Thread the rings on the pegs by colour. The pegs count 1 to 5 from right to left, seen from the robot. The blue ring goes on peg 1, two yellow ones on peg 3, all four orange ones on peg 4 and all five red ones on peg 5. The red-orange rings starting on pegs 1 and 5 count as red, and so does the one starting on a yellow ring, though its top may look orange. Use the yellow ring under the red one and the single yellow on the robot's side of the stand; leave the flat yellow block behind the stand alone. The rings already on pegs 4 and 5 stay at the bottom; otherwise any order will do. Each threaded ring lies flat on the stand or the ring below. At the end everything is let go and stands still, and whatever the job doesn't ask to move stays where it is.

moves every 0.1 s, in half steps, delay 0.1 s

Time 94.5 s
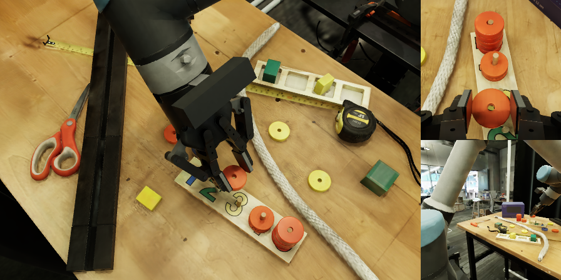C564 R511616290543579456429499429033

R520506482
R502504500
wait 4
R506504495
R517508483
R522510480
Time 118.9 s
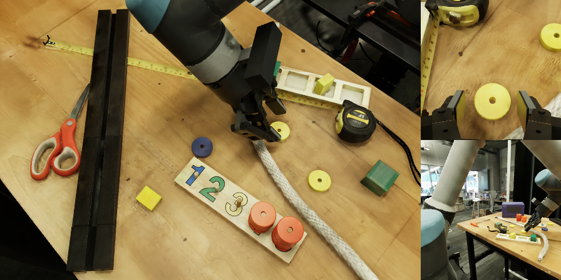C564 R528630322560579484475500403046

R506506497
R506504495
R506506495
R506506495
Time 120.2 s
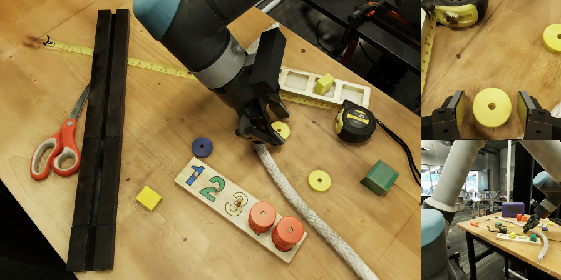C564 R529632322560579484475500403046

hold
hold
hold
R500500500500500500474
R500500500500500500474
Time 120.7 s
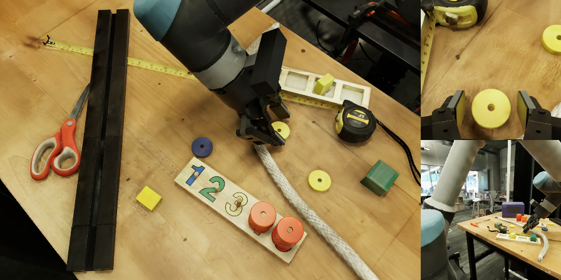C564 R530632321560579485475500403045

R500500500500500500477
R500500500500500500487
R500500500500500500487
R500500500500500500487
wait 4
R500496500
R500492500
R500484500
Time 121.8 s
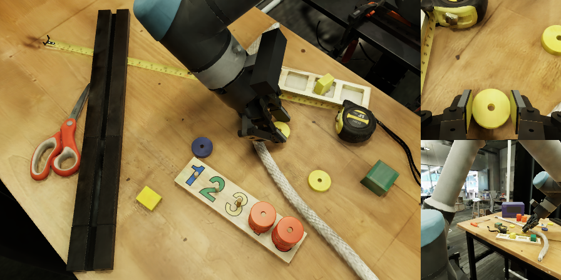C564 R530631321560579485475500403033

R498478500
R498466500
R496458500
R473440468500516502490
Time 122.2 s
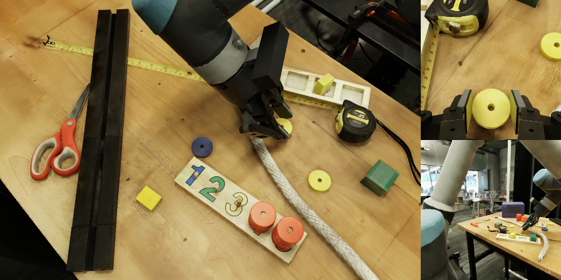C564 R530628322560578485475500403033

R450428433500530502490
R457446442500526502490
R482476474500510502490
hold
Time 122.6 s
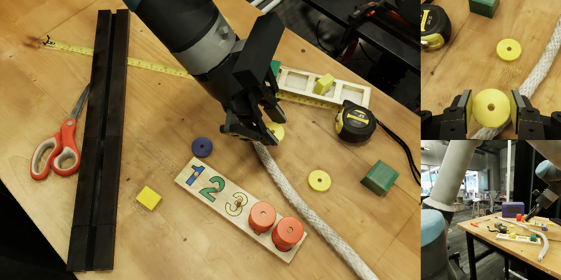C564 R524618313557579477463500407033

hold
hold
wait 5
R491500491500506500490
R471504463502518502490
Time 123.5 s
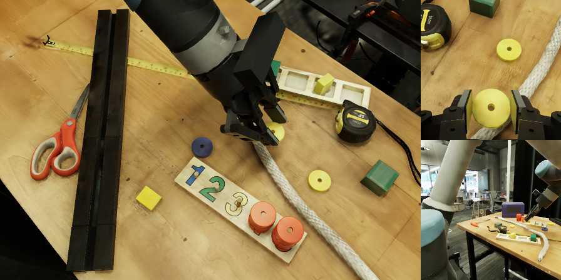C564 R524618313557579477462500407033

R446510429502536502490
R430512404502546502490
R427510397500550498490
R438506408498544498490
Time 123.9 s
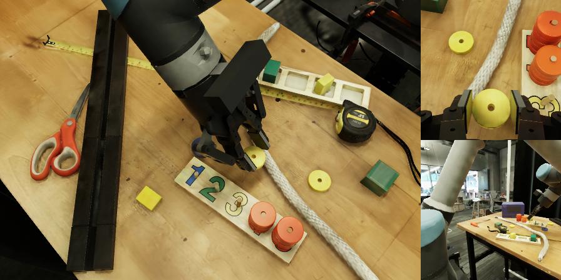C564 R513619298548580464440500420033

R459504436498530496490
R482504470498514498490
R495504492
R498504500
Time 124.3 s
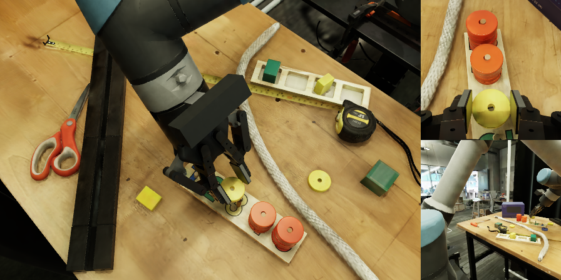C564 R508619290544579457430500428033

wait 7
R506504495
R517508483
R522510480
R517506485
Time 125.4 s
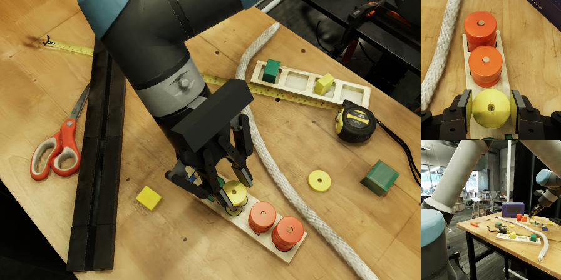C564 R509620288544579457430500429033

R508502495
R504502498
R504502498
R504502498
hold
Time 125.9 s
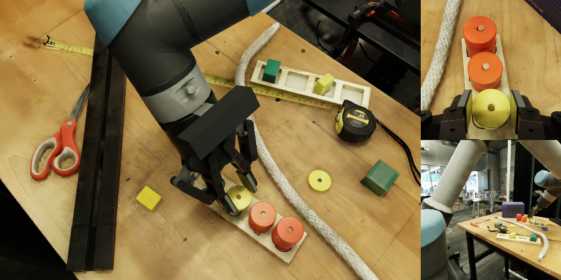C564 R510620287544579457430500429033

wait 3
R502502500
hold
R500504500
hold
R500504500
R500504500
R500504500
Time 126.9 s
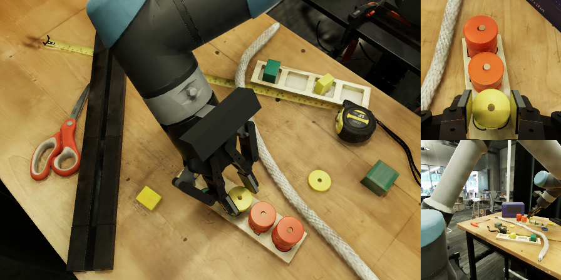C564 R510621287544579457430500429033

R500504500
R500506500
R500506500
hold
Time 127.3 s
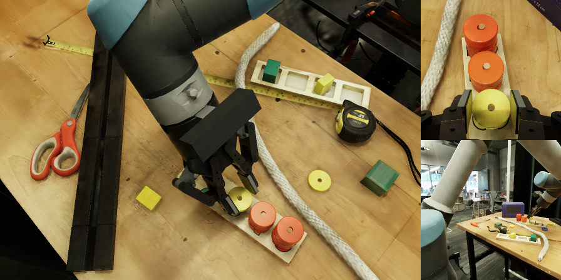C564 R510622287544579457430500429033

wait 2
R500506500
R500510500
R500512500
R500512500
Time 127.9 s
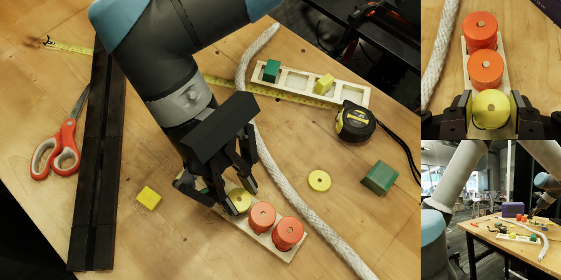C564 R510623287544579457430500429033

R500510500
R500510500
R500508500
R500508500
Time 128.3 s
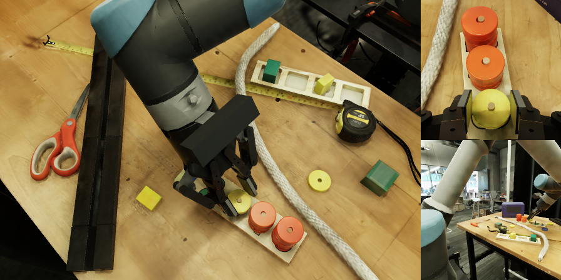C564 R510625287544579457430500429033

R500508500
R500508500
R500506500
R500506500
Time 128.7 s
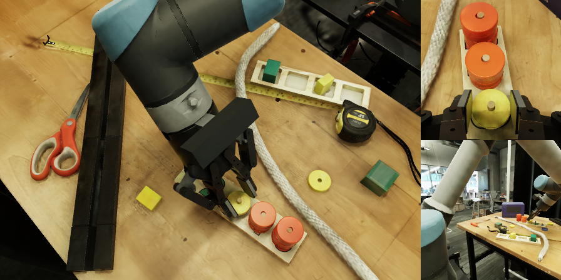C564 R510626287544579457430500429033

R500506500
R500506500
R502506500
R502506500
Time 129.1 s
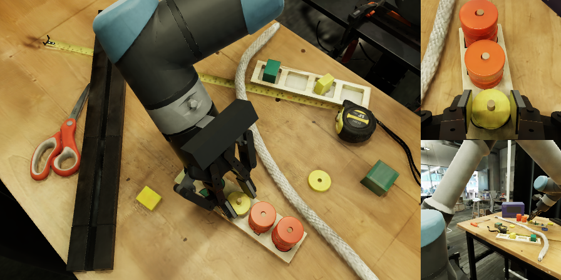C564 R510627287544579457430500429033

R500508500
R500506500
R500506500
hold
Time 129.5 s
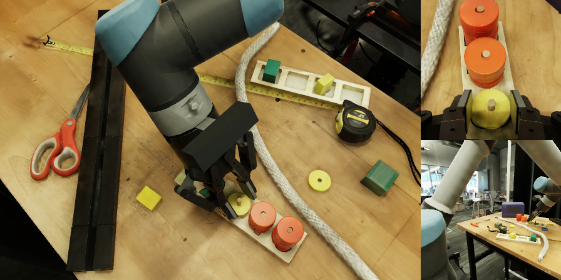C564 R510628287544579457430500429033

hold
hold
hold
R500500500500500500514
R500500500500500500513
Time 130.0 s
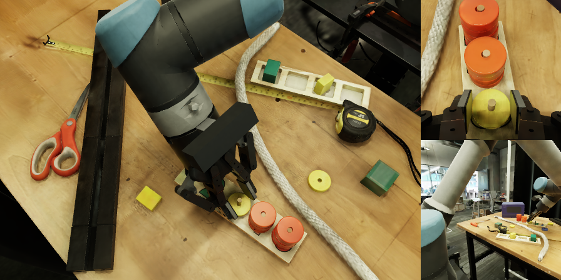C564 R510628287544579457430500429033

R500498500500500500513
hold
R500488500
R498476500
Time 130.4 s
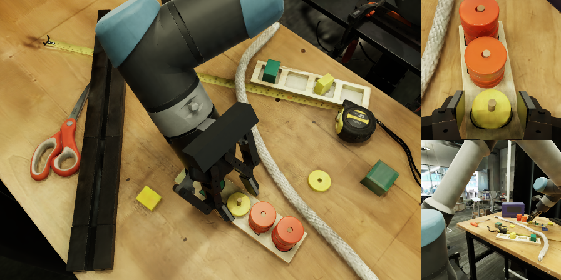C564 R511628287544579457430500429046

R498462500
R498454500
R508456505
R515464511
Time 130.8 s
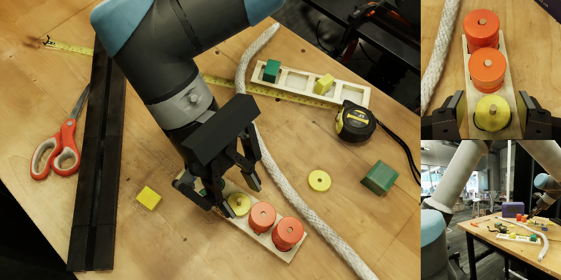C564 R511622288544579457430501429046

R513478509
R504486504
R498492502
R498494502
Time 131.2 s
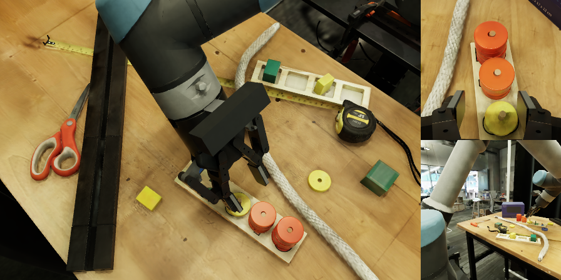C564 R513620289544579457430500429046

R498494502
R498494502
R498494502
hold
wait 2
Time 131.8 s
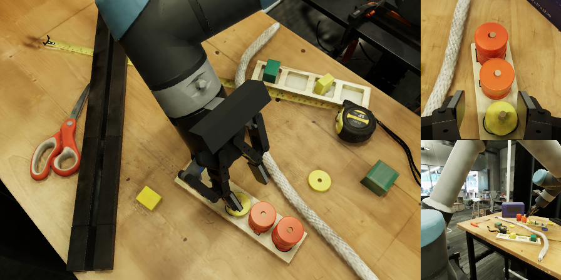C564 R513619289544579457430500429046

hold
R513500509
R548504530
R591508556
R622514573
R624516571
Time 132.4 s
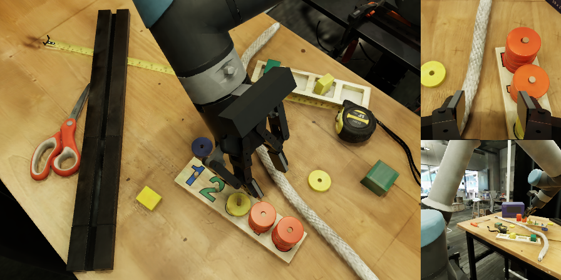C564 R523620295544579457430500429046

R592514550
R544508524
R512504505
hold
